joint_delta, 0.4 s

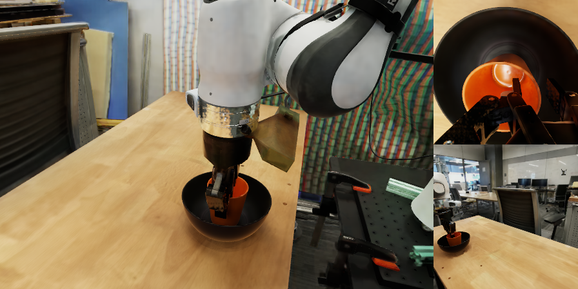R joints 17 12 5 -142 -16 151 36, 432 164 71, 0 -13 -99, -1 99 -13, 31. Camera 344 574 407, 23 -86 -46, -96 -29 6

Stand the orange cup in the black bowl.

R507420514511537410479516
